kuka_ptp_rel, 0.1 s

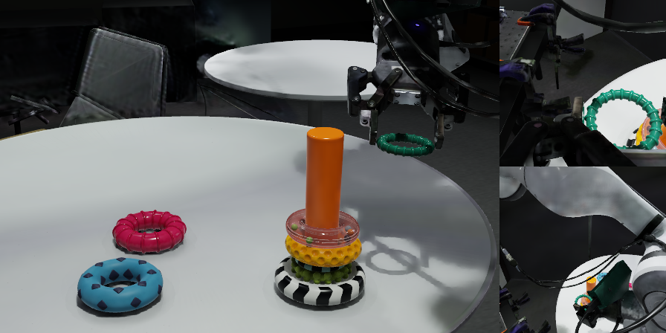R joints -24 45 -36 -93 43 68 10, 375 -278 180, -10 86 -50, 99 12 1, 64. Camera 323 539 456, 26 -90 -36, -96 -27 0

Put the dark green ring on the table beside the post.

PTP_REL {A1 -0.49, A2 1.33, A3 0.18, A4 0.05, A5 0.10, A6 0.88, A7 -1.05}
GRIP(23.1)
